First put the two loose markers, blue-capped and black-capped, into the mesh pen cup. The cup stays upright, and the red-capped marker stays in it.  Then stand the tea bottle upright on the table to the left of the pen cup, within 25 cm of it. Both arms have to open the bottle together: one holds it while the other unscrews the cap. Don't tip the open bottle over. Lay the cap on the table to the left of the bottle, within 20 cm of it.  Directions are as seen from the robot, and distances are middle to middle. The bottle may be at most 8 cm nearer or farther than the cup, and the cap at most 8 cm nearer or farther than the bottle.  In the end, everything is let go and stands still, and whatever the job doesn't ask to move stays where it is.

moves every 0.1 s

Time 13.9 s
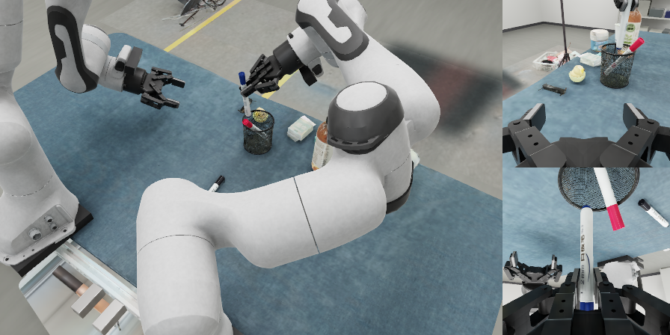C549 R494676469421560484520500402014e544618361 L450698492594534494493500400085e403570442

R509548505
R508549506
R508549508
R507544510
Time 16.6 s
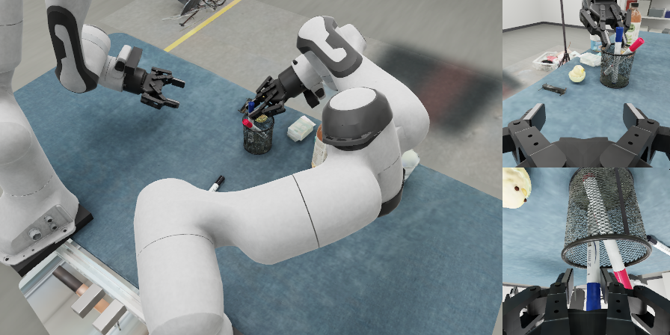C549 R498694472422561485519500402030e543624365 L450698492594534494493500400085e403570442

R528451503
R526438499500498500540
R521430495501497500540
R500453476504492495540
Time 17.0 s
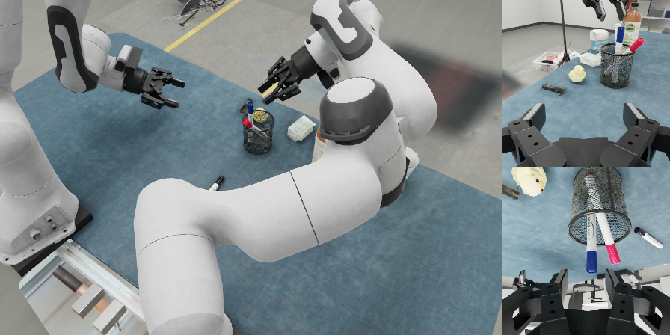C549 R506679472424564485521502402046e542618364 L450698492594534494493500400085e403570442

R481479458507487490540e500453468
R465505441510482486535e501448455
R457523431512479482527
R454531424514478478518
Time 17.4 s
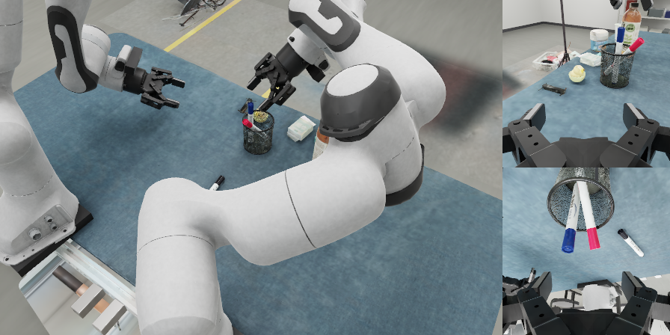C549 R498678460436575480538508408079e542606356 L450698492594534494493500400085e403570442

R452532420516477477510
R452531417517477476500
R452531416518476476500e475439444
R453531416518476476500e467437449
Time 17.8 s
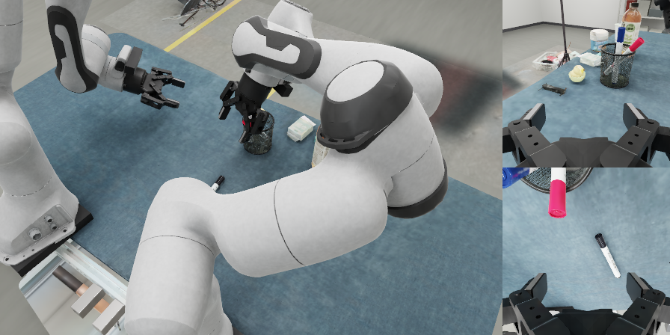C549 R483687440459589481560511421085e539594342 L450698492594534494493500400085e403570442

R455531417518476475500
R458531420517477474500
R460530424517478475500
R466526436514483478500
